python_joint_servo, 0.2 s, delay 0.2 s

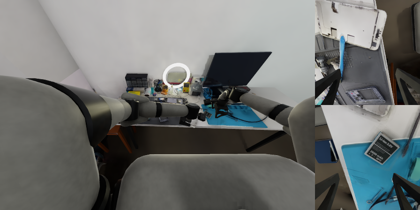R joints -28 58 -32 -94 -23 23 -76, 515 -362 84, 0 1 -100, 99 -16 -1, 89. L joints -48 0 -82 -86 -19 61 -46, 466 -131 75, 29 -10 -95, -90 29 -31, 89. Torso joints 686. Base. Camera 66 60 617, 70 0 -71, 0 -100 -1
right.servo_j([-0.491, 1.011, -0.557, -1.639, -0.403, 0.397, -1.319])
right.gripper.move(0.089)
left.servo_j([-0.839, 0.008, -1.433, -1.504, -0.336, 1.072, -0.799])
left.gripper.move(0.089)
torso.move(0.686)
base.move(0.000, 0.000, 0.000)

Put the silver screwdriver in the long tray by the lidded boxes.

base.move(0.019, 0.003, 0.000)
